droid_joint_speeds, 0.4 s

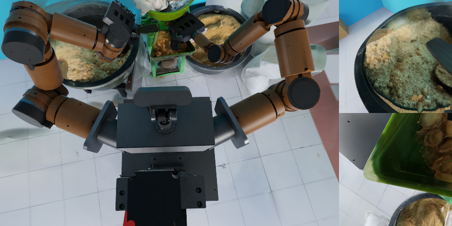R joints 16 74 126 105 -1 -68 -36, 426 -61 606, -24 10 -97, -96 11 25, 12, tips -94 -82 140, -87 -99 135, -55 -104 131, -37 -90 42, -19 -109 34. L joints -77 93 -151 111 -88 -74 97, 460 232 665, -8 47 -88, 94 34 9, 24, tips -94 79 144, -99 116 143, -61 115 140, -37 91 42, -18 109 36. Camera -221 -20 1591, 25 0 -97, -3 -100 -1

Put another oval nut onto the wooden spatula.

[0.08, 0.19, -0.07, 0.09, 0.22, -0.32, 0.22, 0.93, 0.000, 0.000, 0.000, 0.000, 0.000, 0.000, 0.000, 0.000, 0.000, 0.000, 0.000, 0.000, 0.000, 0.000, 0.000, 0.00, 0.00, 0.00, 0.00, 0.00, 0.00, 0.00, 0.85, 0.000, 0.000, 0.000, 0.000, 0.000, 0.000, 0.000, 0.000, 0.000, 0.000, 0.000, 0.000, 0.000, 0.000, 0.000]
